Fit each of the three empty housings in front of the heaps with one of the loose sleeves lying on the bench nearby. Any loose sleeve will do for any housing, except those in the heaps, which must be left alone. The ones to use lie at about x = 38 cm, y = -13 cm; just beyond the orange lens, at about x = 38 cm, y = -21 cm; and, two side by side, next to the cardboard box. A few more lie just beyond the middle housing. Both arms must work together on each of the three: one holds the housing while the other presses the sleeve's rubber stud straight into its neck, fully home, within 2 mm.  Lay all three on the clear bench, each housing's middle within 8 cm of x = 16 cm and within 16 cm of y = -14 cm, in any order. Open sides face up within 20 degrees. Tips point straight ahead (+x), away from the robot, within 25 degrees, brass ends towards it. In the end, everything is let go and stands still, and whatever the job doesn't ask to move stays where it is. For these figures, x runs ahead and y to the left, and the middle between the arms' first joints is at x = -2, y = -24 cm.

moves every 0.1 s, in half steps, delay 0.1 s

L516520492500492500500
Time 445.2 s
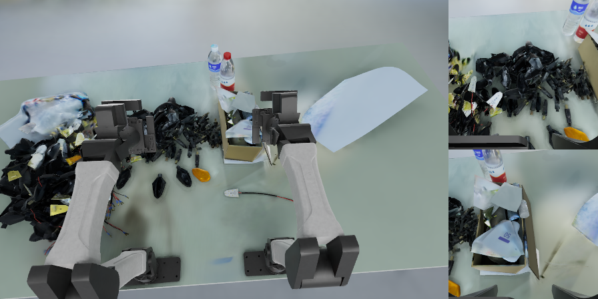C558 R532659363497570571600500504074 L434657354498568573600499504074

L533540485497484499500
L554572474496474498500
L562600464492464498500
L562616460490452499500
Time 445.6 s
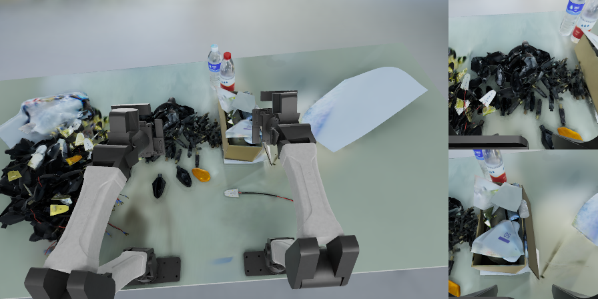C558 R532659363497570571600500504074 L444663352496568573600498508074

L559616462493446500500
L555612464497440499495
L554618465497438499495
L552622466496438500500
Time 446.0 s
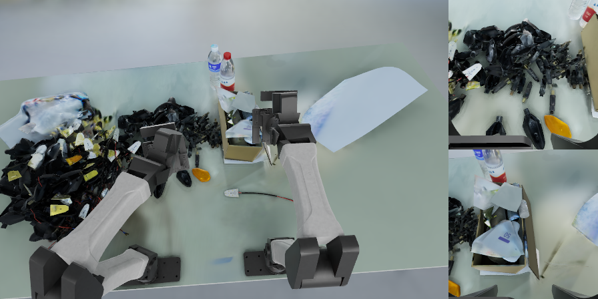C558 R532659363497570571600500504074 L458678345483571568597498526065

L550620463496438500500
L537606465497444502500
L525596461498450504500
L502562468499462505500
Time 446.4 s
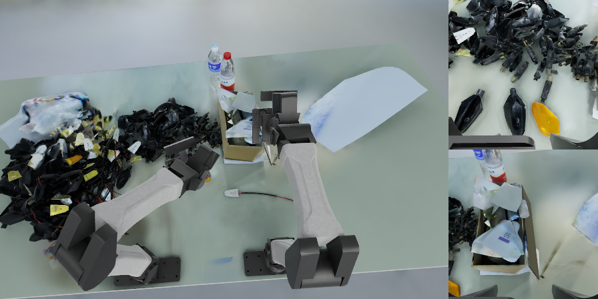C558 R532659363497570571600500504074 L469693342470573561589497546069

L488536477499474505500
L479516485498484508500
L477514486496490509500
L479514485495494510500
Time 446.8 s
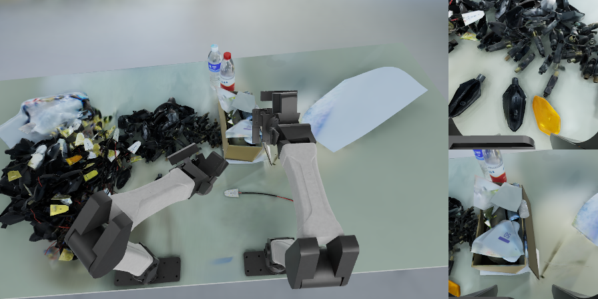C558 R532659363497570571600500504074 L470696341466572560584495554069

L482514485493496511500
L483514484492498510500
L488514488494498509500
L493508493
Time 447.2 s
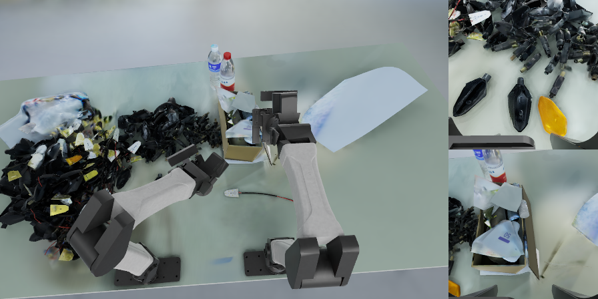C558 R532659363497570571600500504074 L468697340462572558583499556069

L498504497
hold
hold
hold
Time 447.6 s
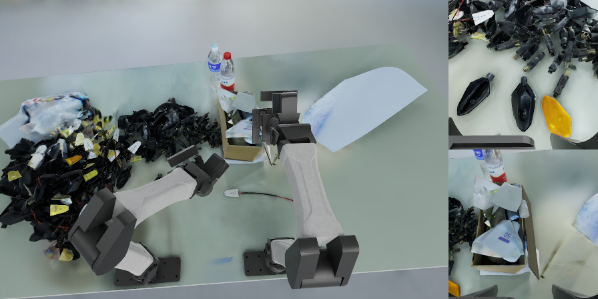C558 R532659363497570571600500504074 L467698339461572557583501556069

hold
L486506520
L470512539
L457518557501502497493
L456522562501504497493
L468524555500508496500
L490520541500512496500
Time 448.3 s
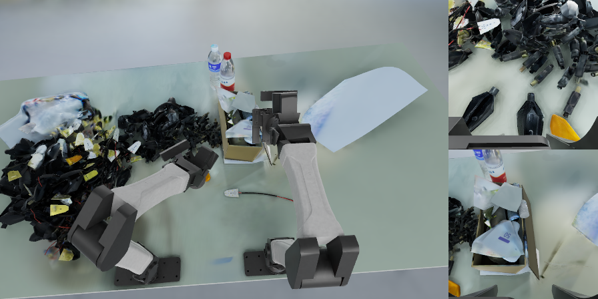C558 R532659363497570571600500504074 L460699346457571556580502559060

L496522535500512493500
L498526527500510493500
L494530525499508494500
L495526519499508494500
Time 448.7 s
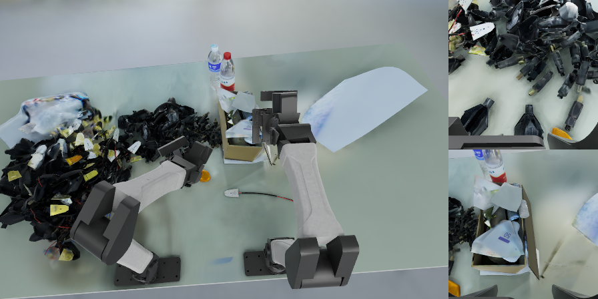C558 R532659363497570571600500504074 L457702351458571556582502557061

L500524516500508493500
L503522512500506493500
L504526510500506493500
L504524507500504496500
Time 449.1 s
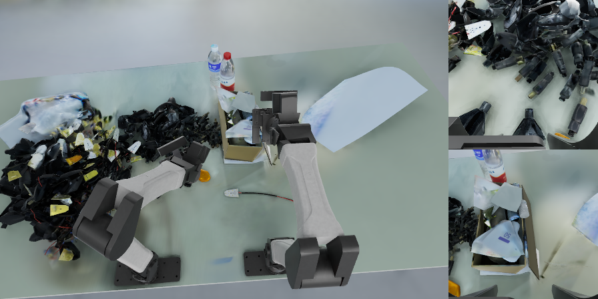C558 R532659363497570571600500504074 L457704352460572557583502556061

L503524505500504496500
L504522507501504495500
L503518505501504495500
L503514505501504495500
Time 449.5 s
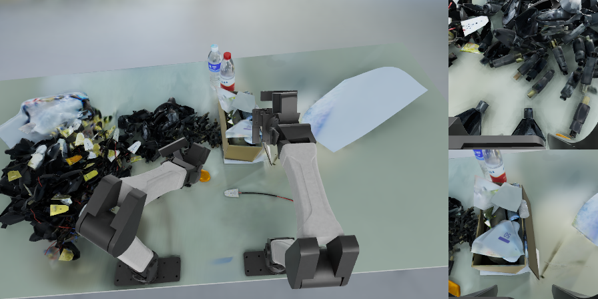C558 R532659363497570571600500504074 L457707352460572557583502556061

L503510505501504495500
L503510505500504496500
L502510503500504496500
L502510503500504496500
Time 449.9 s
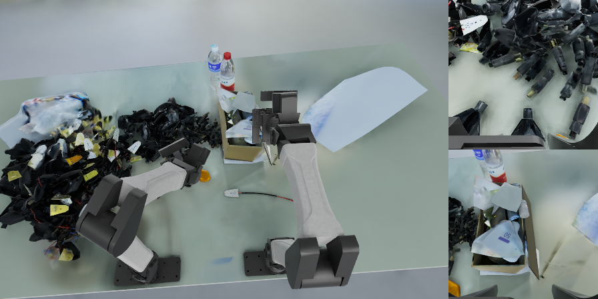C558 R532659363497570571600500504074 L457707353460571557583501556061

L501508502
L499504503
hold
hold
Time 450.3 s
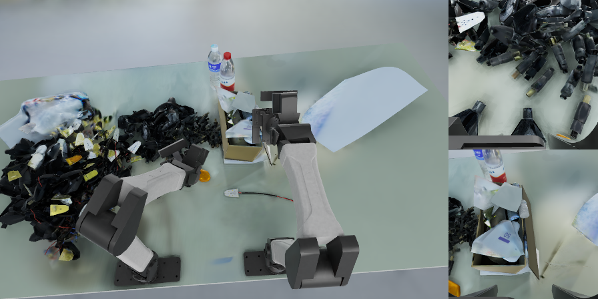C558 R532659363497570571600500504074 L457708353462572558584500555061

hold
hold
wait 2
L499500498500500500494
L499500498500500500494
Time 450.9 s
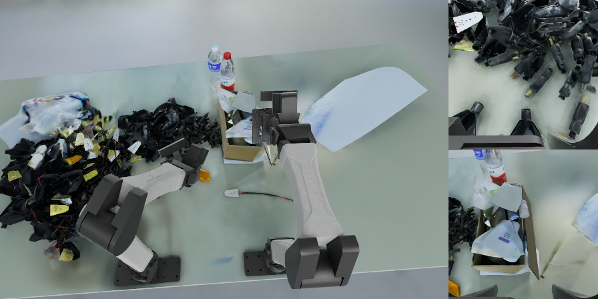C558 R532659363497570571600500504074 L457708353462572558584500555058

hold
L500498500500500500505
hold
hold
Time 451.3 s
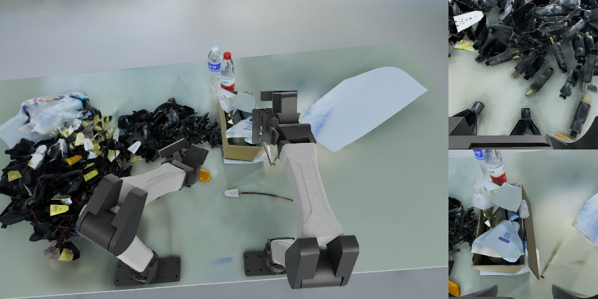C558 R532659363497570571600500504074 L457708353462573558584500555056

hold
L501498502500500500494
L501496502500500500494
L501496502500500500493
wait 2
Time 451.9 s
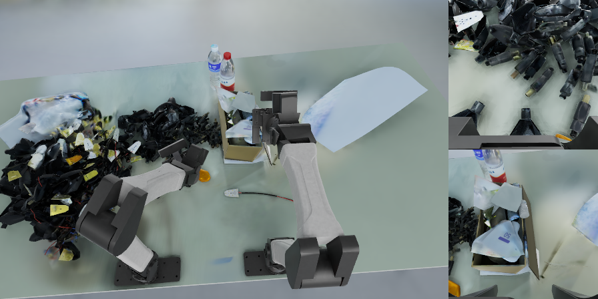C558 R532659363497570571600500504074 L457708353462573558584500555048

hold
hold
L501496502500500500491
L500496500500500500491
L500496500500500500486
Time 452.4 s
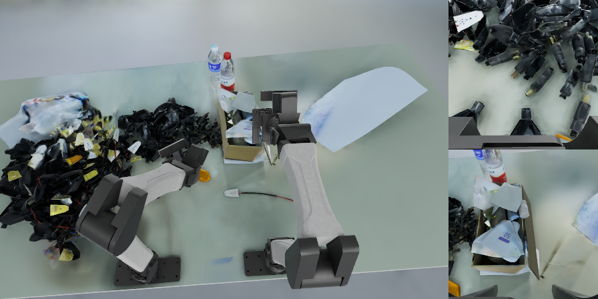C558 R532659363497570571600500504074 L457708353462573558584500555047

L501496502500500500487
L501496502500500500487
hold
hold
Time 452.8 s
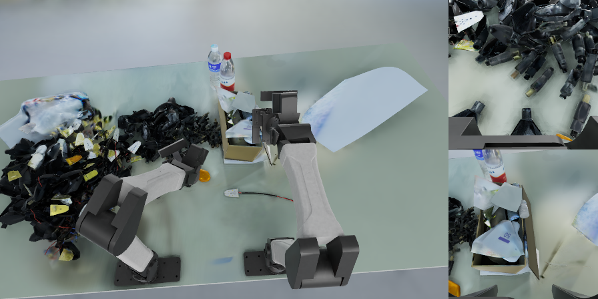C558 R532659363497570571600500504074 L457708353462573557584500555046

L502486499
L502472496
R469510495500502500492 L498458485500510500490
R438518491502506499492 L493448476501522502490
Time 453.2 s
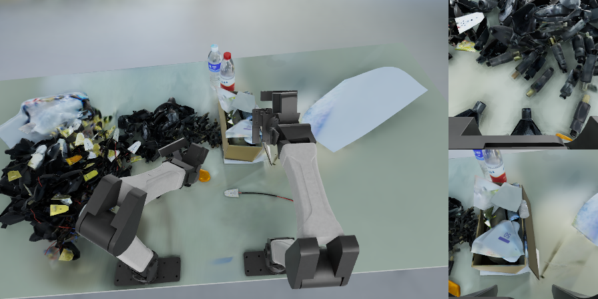C558 R532659363497570571600500504071 L457706352462573557584501554046

R395532485502510499480 L477452458497544507490
R373548477500518500491 L459472441492564514490
R369560474499526498476 L443496422487582522490
R374564478501534497492 L445502426489596523490
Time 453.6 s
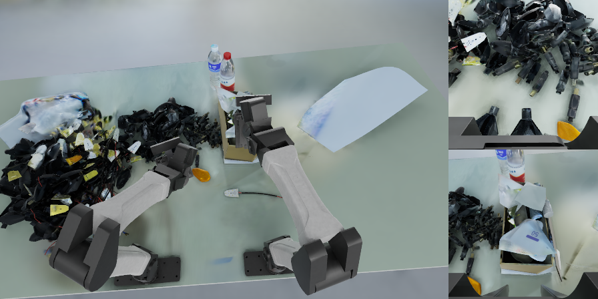C558 R509661360494568573600500508045 L450697344475573564594504534046

R383578492500536496481 L455498434495604522490
R390584497499536494500 L461496440499612522490
R402580508502534496495 L464502438502616522490
R404566519508530498500 L466512429500620526490
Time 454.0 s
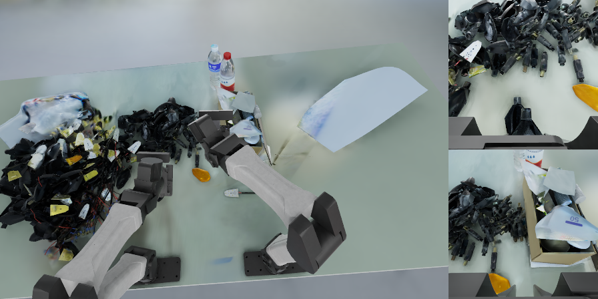C558 R488673356503570571600497500023 L439693335497571571599512492046

R405560528510526501500 L473526418497622525490
R401562530510524501500 L481534411494624525490
R400568528510520501500 L496538416494614518490
R398572525507518500500 L511530425500608512490
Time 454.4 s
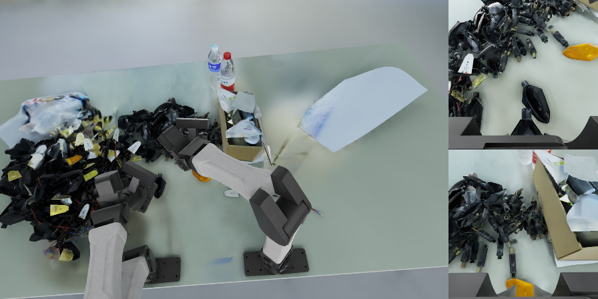C558 R471683360509569572600496491023 L427694323519573566583524450046

R400574521507516500500 L525512457505582504490
R400574521506516499500 L532502480507558500490
R418568515505514497500 L535500495507538500490
R434564510504512495500 L521496499507520500490
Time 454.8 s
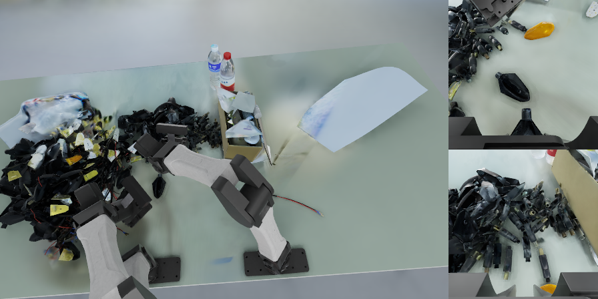C558 R453693364510566574599500486023 L428696317537573557564524427046

R472548501500510493500 L511498503504512500490
R500534496498508489500 L508498502502508499490
R515526491497506488500 L504500502
R518526491496504486500
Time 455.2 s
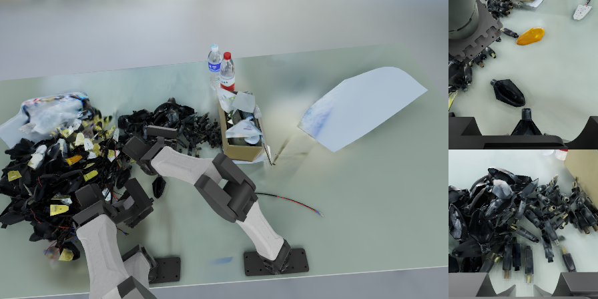C558 R447695365510565575599503484023 L429695318540572557560526424046

R519528489496504486500
R519528489496502486500
R516526488496502486500
R511522491495500489500
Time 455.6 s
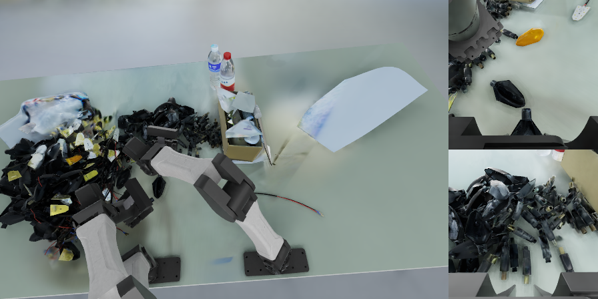C558 R449696365513565575598501482023 L429696318541572556560525424046

R506514491498500492500
R501504497
R498494501
R497494502
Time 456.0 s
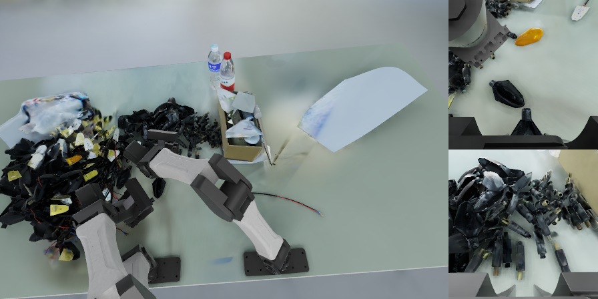C558 R450699364517566574598495482023 L430696318541572556560525424046

R497494502
R497494502
R497494502
R497496502
R497496502
R497496502
R497496502
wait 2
R499508522
R500518542
R500518542
R501530548
R505536546
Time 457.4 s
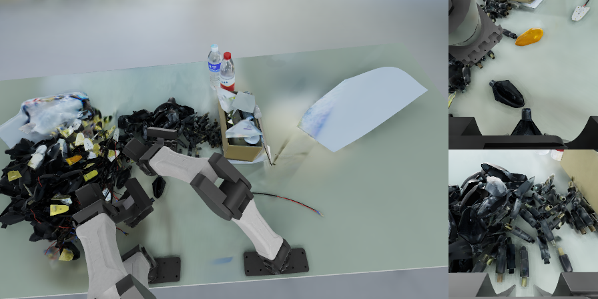C558 R449699367516565575598497482023 L430696318541572556560524424046

R500536547
R498532539
R495532531
R494532520
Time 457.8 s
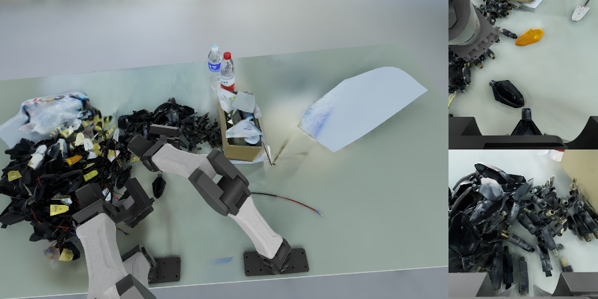C558 R451703372518564575598495481023 L430696318541572556560524424046

R493534516495496503500
R496530512495498503500
R497532511495498503500
R497534511495498503500
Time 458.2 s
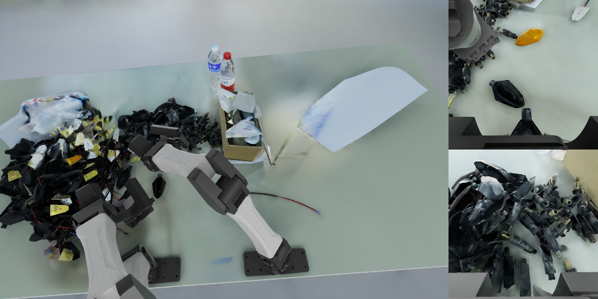C558 R450704373518564575598495481023 L430696318541572556560524424046

R497534511496498505500
R499536510495498503500
R501534509495498503500
R504534507494498501500
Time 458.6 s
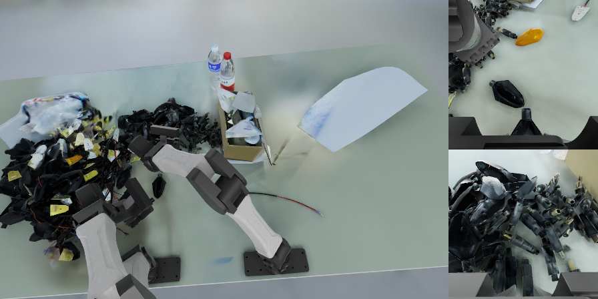C558 R449705374517563575598497481023 L430696318541572556560524424046

R506532506493498500500
R507532503493498500500
R507532503493498500500
R507532503493498500500
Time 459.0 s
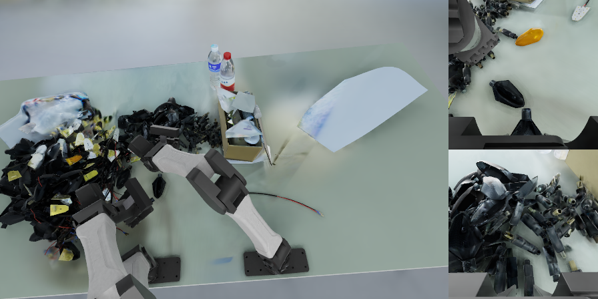C558 R449705374517563576598497481023 L430696318541572556560525424046

R508530502493498500500
R507524500495498499500
R507524500
R507522500
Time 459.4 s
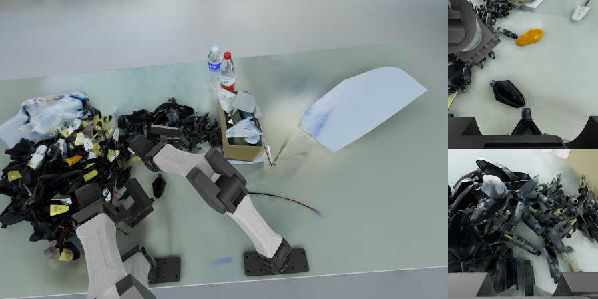C558 R449706374516564575598497482023 L430696318541572556560525424046

R507522500
R507522500
R507522500
R504510500
R500496500
R504494500
R508492498
R512494497
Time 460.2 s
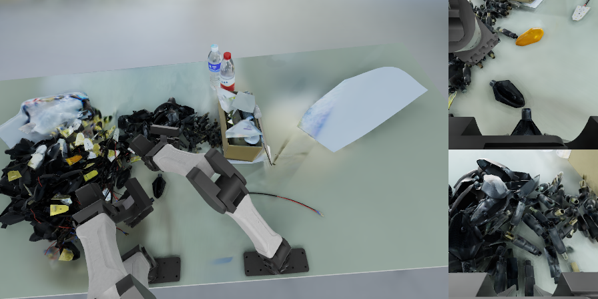C558 R449706375516564575598497482023 L429696318541572556560525424046

R517496497
R517502497
R516506495
R514512496
R514516496
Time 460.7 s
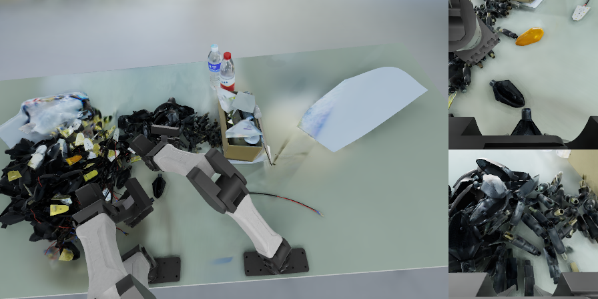C558 R449706375516564575598497482023 L429696318541572556560525424046

R514520496
R514524496
R514522496
R514522496
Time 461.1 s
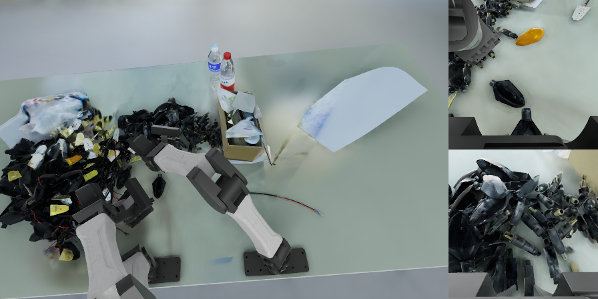C558 R449706375515564576598497483023 L429696318541572556560525424046

R514522496
R514522496
R514522496
R514522496
R514522496
R512522497
R506506499
R500492500
R502486499
R504480500
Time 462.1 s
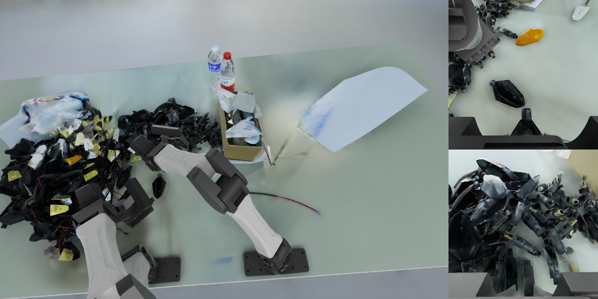C558 R449706375515564575598497483023 L429696318541572556560525424046

R513482494
R517484490
R512484488
R512486488
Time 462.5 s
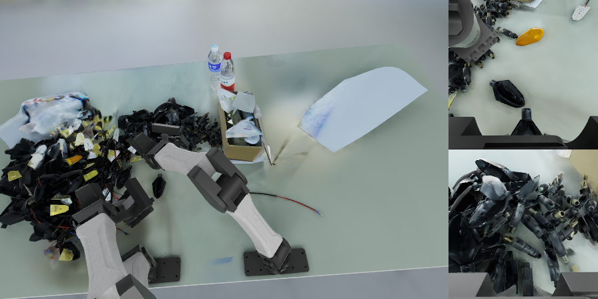C558 R449706376515565575598498482023 L429696318541572556560525424046

R513486487
R512486488
R512486488
R512486488
R512486488
R512486488
R510486489
R503486493
